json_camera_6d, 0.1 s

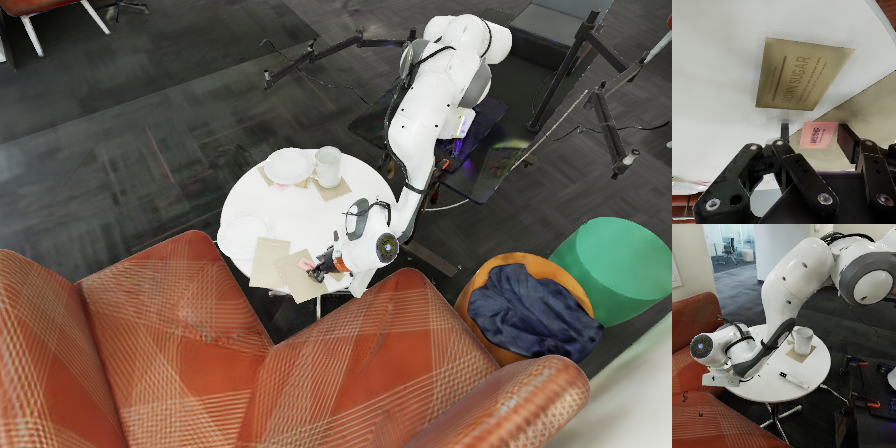R -64 127 1137, -53 21 82, -50 70 -51, 50. Camera 1027, -1 -56 -83
{"arm": {"position": [-0.064, 0.127, 1.137], "rotation": [0.683, 0.681, 0.265, -0.501, 0.701, -0.508], "gripper": 0.050}}

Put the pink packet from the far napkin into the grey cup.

{"arm": {"position": [-0.070, 0.130, 1.138], "rotation": [0.675, 0.682, 0.280, -0.484, 0.696, -0.530], "gripper": 0.050}}
